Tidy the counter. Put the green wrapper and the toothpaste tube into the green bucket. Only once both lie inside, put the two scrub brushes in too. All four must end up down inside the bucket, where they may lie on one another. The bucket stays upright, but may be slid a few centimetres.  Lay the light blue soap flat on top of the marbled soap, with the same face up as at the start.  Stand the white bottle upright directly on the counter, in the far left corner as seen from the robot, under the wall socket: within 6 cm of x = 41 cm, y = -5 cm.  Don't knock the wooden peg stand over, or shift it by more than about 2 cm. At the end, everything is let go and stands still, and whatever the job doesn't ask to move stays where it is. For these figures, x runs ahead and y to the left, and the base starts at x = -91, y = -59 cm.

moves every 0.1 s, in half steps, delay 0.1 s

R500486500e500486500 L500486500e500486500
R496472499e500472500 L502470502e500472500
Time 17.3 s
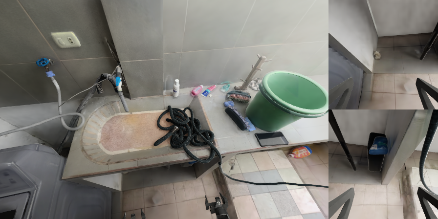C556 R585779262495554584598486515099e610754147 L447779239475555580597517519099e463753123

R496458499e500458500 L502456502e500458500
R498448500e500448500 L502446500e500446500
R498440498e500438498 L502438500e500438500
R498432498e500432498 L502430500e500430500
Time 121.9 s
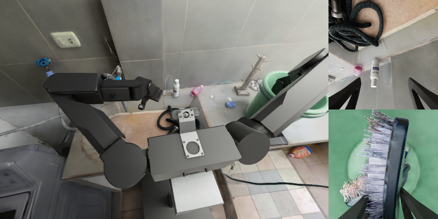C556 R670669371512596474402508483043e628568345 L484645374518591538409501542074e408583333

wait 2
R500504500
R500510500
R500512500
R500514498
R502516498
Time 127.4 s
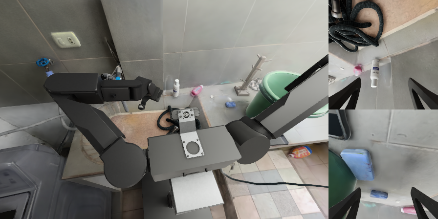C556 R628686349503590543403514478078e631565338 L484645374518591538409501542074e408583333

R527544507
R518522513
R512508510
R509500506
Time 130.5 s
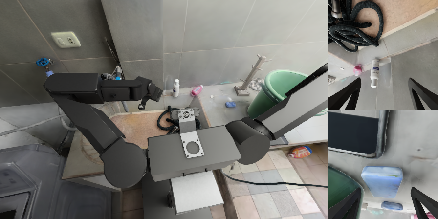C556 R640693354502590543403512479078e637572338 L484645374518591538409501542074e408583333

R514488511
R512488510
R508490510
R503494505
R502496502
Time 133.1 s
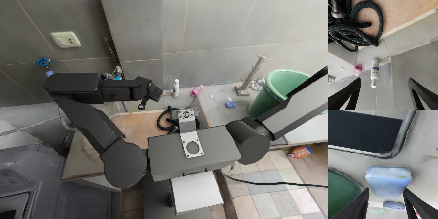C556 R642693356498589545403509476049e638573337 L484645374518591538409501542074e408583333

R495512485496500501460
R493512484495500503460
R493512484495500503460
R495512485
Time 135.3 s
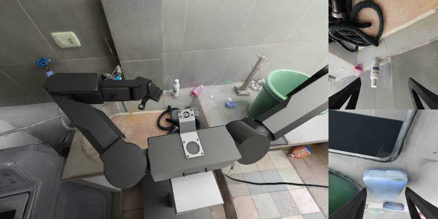C556 R642694355497590544403508476060e638573337 L484645374518591538409501542074e408583333

R498504498498500502500
R498506500
R502506502
R502506502502500502500
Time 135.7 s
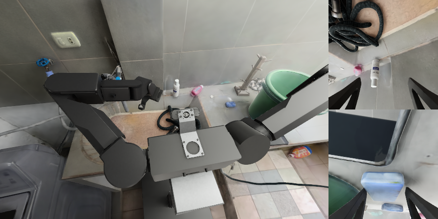C556 R641695354496590542403507476060e638574338 L484645374518591538409501542074e408583333

R501502506
R505500507
R507500507
R507500507
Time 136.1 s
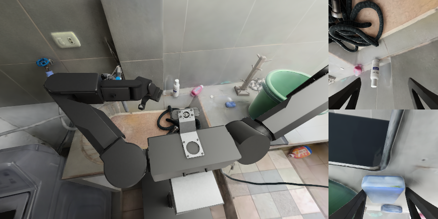C556 R641695354495591542403506476060e639574337 L484645374518591538409501542074e408583333

R507500507
R505498507
R503498507
hold
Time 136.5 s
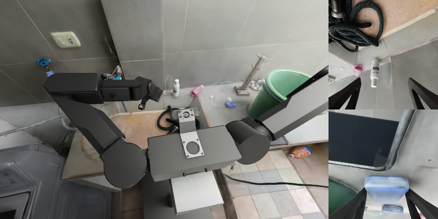C556 R642695354496590543403507476060e639575337 L484645374518591538409501542074e408583333

hold
hold
hold
R498498500500500500460
R500498500500500500460
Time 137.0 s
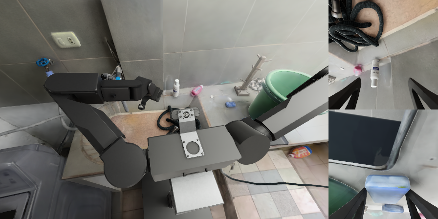C556 R642695355496590543403507476050e639575337 L484645374518591538409501542074e408583333

R500498500500500500460
R500498500500500500460
R500498500500500500460
hold
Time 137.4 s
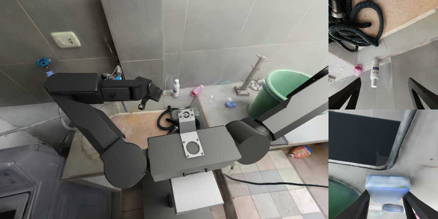C556 R642695355496590543403507476050e638574337 L484645374518591538409501542074e408583333

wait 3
R496480501500506500490
R491462503500512500490
R481448505500522500490
R470442507500528500490
R457448502499534504490
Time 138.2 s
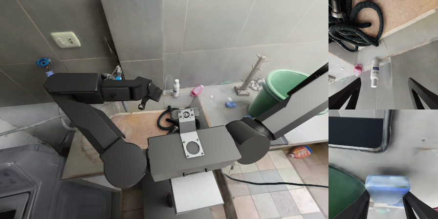C556 R641688356504590543401508491050e635568337 L484645374518591538409501542074e408583333

R451450503499540504490
R445452511501540504490
R443452512501538504490
R445456511501538504490
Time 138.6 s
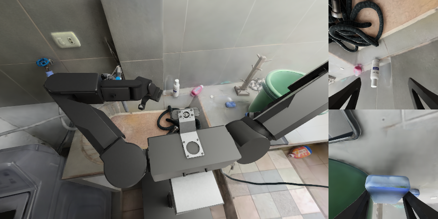C556 R636681356518590539404508525050e631560334 L484645374518591538409501542074e408583333

R445458511501538504490
R447460515501538504490
R450460518502536502490
R455462523502536500490
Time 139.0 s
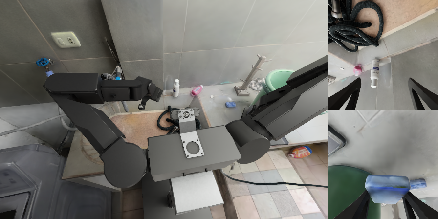C556 R629674358528591531417507555050e627555333 L484645374518591538409501542074e408583333

R458468521502536500490
R463474526500536500490
R471474536500538498490
R484476558503540494490
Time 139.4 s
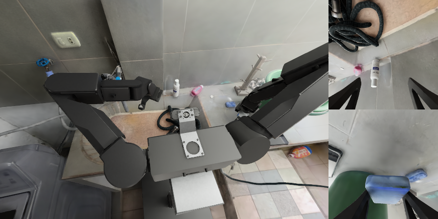C556 R621669361534592520438506578050e619551338 L484645374518591538409501542074e408583333

R486482569503540496490
R495496595503536494490
R502506616503536494490
R509514623503532492490
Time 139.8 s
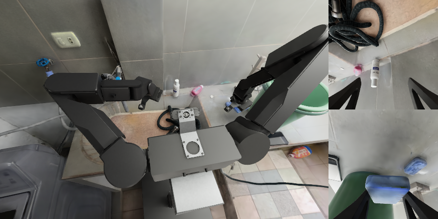C556 R618669375539592508463507593050e607552349 L484645374518591538409501542074e408583333

R513516622505528493490
R511516599505526495490
R512514581505524495490
R506510556505520497490
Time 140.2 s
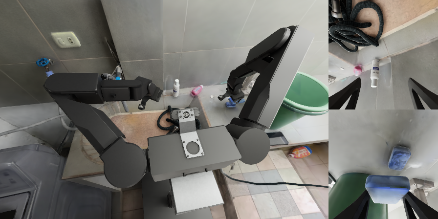C556 R620673393542591501482507598050e596560361 L484645374518591538409501542074e408583333

R505508541505516497490
R500502522500508498490
R498500512
R495496507
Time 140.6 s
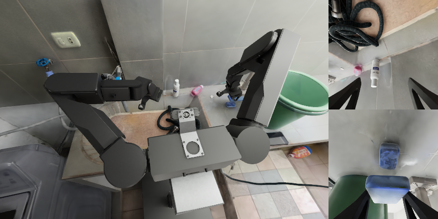C556 R621674397543590499489506599050e593563365 L484645374518591538409501542074e408583333

R493498503
R493498503
R493498503
R496500501
R498500500
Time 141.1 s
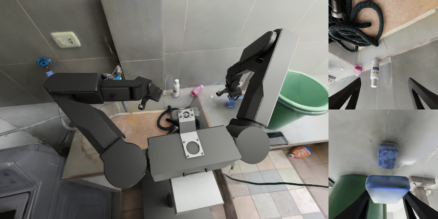C556 R620674398544590499489506599050e593564365 L484645374518591538409501542074e408583333

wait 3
R498518502502502500490
R498538502
R501548496498502502490
R501546494498504502490
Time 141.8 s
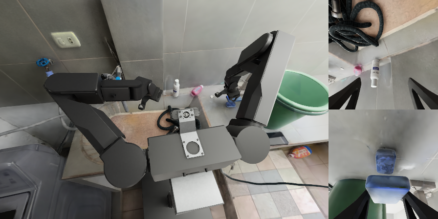C556 R620680397543590498490507599050e592567368 L484645374518591538409501542074e408583333

R502536500
R502532500
R504528499
R502524498
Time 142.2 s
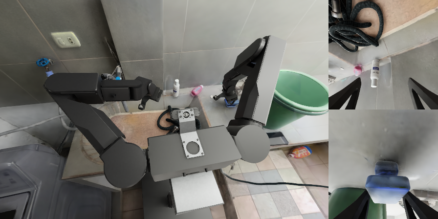C556 R619687398543590499491506599050e592572371 L484645374518591538409501542074e408583333

R502518498
R502512498
R504506501
hold
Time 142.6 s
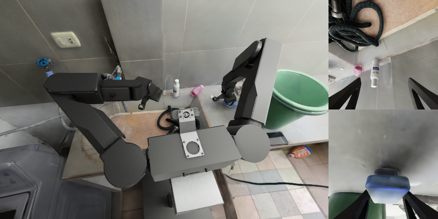C556 R619690398543590498491506599050e591575372 L484645374518591538409501542074e408583333

hold
hold
hold
hold
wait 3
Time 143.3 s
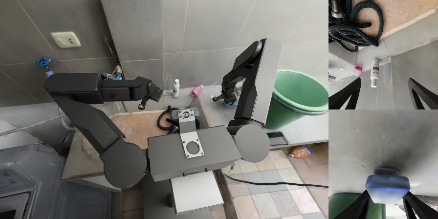C556 R619690398542591498491506599050e592575372 L484645374518591538409501542074e408583333

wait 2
R500500498
R500502498
R501502496
R501502496
R501502496500500500516
R501502496500500500516
R501502496498500500515
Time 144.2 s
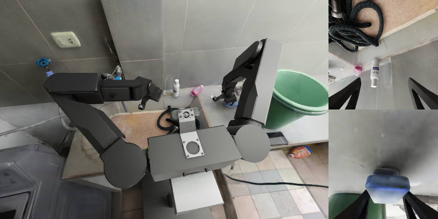C556 R620690398542591499491505600062e592575372 L484645374518591538409501542074e408583333

R499502494
hold
hold
hold
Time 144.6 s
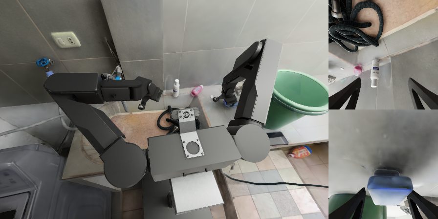C556 R620691398542591498491506599064e592575372 L484645374518591538409501542074e410582335

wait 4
R500482500 L520502522495496503500
R500466500 L541504542493492505500
R497442504 L570506572489490504500
R499424504 L580510588487484504500
R497412504 L585516605487480504500
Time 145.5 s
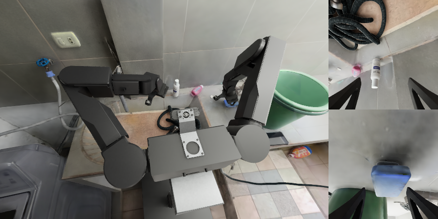C556 R620683398543590498492507599064e592569369 L495646385513593534407499537074e423581344

R498406502 L587522605485482503500
R497410504 L575526603487482504500
R497416504 L563528601489482502500
R498430500 L549530588492486501500
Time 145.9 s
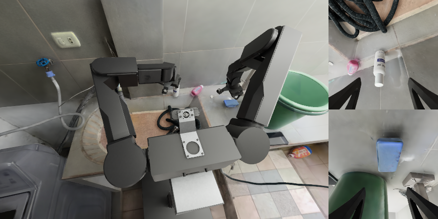C556 R620667398543590497492507599064e591559362 L512649402508596527404500529074e444582356

R500436500 L541530578496488501500
R500448500 L527528564498490502500
R501454504 L523524553500492502500
R501470504 L509516532
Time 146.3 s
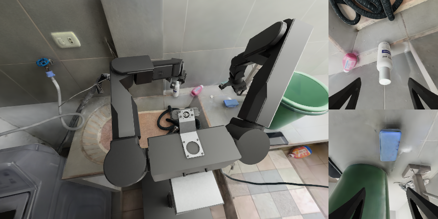C556 R620658397542591497492507599064e590553358 L520653414506597525403500525074e457585360

R501480506 L501510514
R503488505 L497506504
R503488505 L498508502
R503488505 L498508502
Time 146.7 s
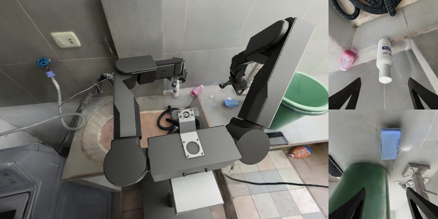C556 R620657397542591497492507599064e590552357 L520654416506597526403500524074e459586361

R503488505 L498508502
R501490504 L500506500
R502492502
R502496502
hold
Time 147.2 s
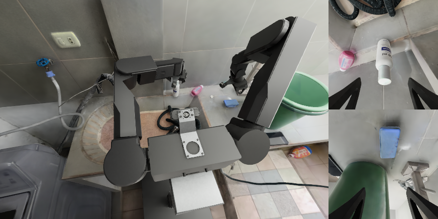C556 R620656397543590498492506599064e589551357 L520655416506597525403499523074e460587361

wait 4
L502518511
L504538523498502498500
L506554525
L501554529
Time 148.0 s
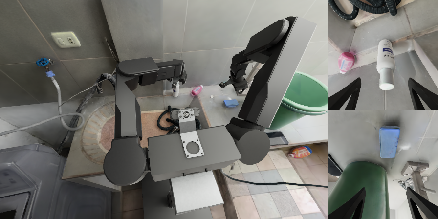C556 R620656397543590498492506599064e589551357 L521661419507597524403501525074e462591363

L502544525
L502540521
L501534516
L500530514
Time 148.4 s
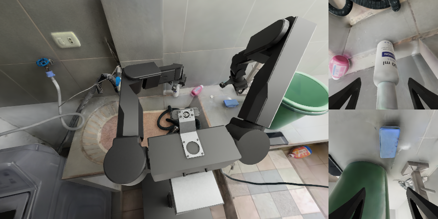C556 R620656397543590498492506599064e589551357 L522670422507597524403501525074e465597364

L500522512
L498516510
L499508506
hold
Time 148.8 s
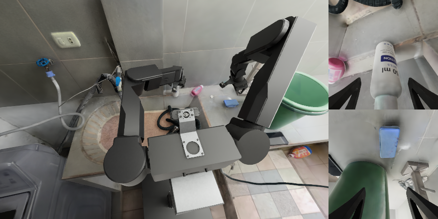C556 R620656398543590498492506599064e589551357 L522674424506597523403501524074e466600365

L502498500500500500460
L502498500500500500460
L502498502500500500460
L500498500500500500460
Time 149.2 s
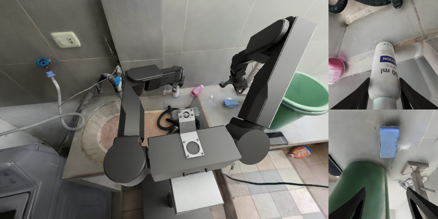C556 R620656398543590498492506599064e589551357 L522674424506597524403501524044e466600365

L500496500500500500460
L500498500500500500460
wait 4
L501474494
L500452490
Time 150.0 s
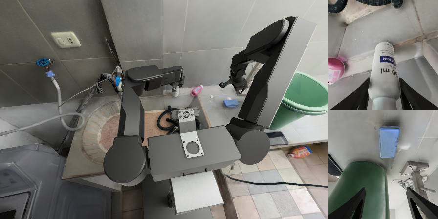C556 R620656398543590498492506599064e589551357 L522674424506597524403500523044e466599364

L499414484504500499490
L497380483509498497490
L490356478511496496490
L491352470511496496490
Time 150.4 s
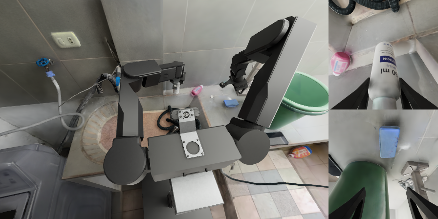C556 R620656398543590498492506599064e589551357 L521657420505597526402500520044e463589362

L488354463513496496490
L484354463515494497490
L462362461513494498490
L446366462513496498490
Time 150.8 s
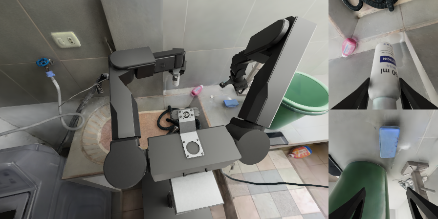C556 R620656398543590498492506599064e589551357 L517632413504595532401500514044e455573355

L421380466511496498490
L409390466509496497490
L394406467507496497490
L388414468506498499490
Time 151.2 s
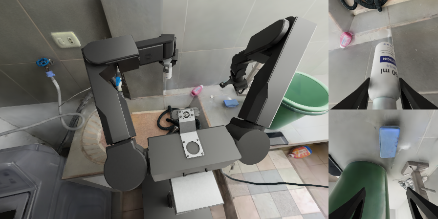C556 R620656398543590498492506599064e589551357 L500613407505593536401501511044e441561343

L379426470
L377434472504496501490
L372438475
L370440477
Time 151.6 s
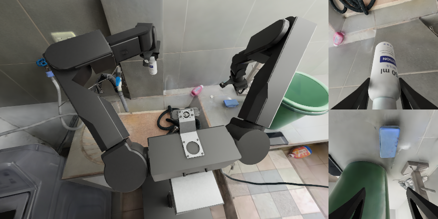C556 R620656398543590498492506599064e589551357 L477602402504594535401500510044e425556329

L367446481e437478410
L365452482504494499490e447480411
L360454489504492501490
L356458497505492497490
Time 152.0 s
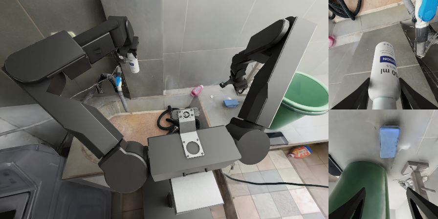C556 R620656398543590498492506599064e589551357 L452595398503594535401499512044e413555315

L353476502505490497490
L353482504507490497490e460516452
L357500503503492496490e464520461
L356510499501490496490
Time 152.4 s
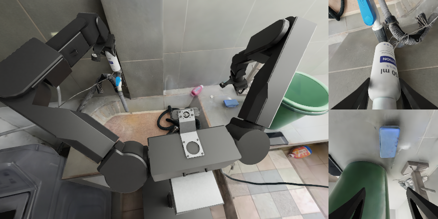C556 R620656398543590498492506599064e589551357 L426596399503594534401499511044e404559307

L360526500501490496490
L365546496496490497490
L379556495494490497490
L391550495496492497490
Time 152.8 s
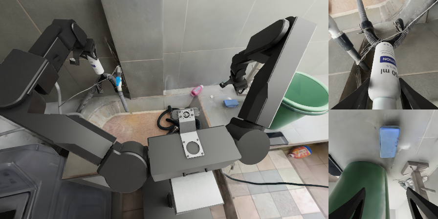C556 R620656398543590498492506599064e589551357 L402603399502595532400499508044e399565304

L408542494498492498490
L418538492496492497490
L434532492498494500490
L444526494498494500490e486526501
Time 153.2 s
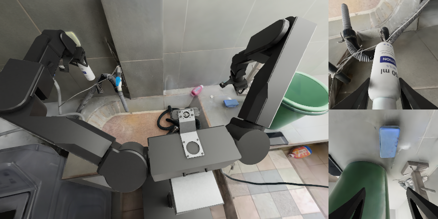C556 R620656398543590498492506599064e589551357 L388611398501596530400500507044e396570305

L468512494e488520498
L484502499503496496490
L494492499
L496488499
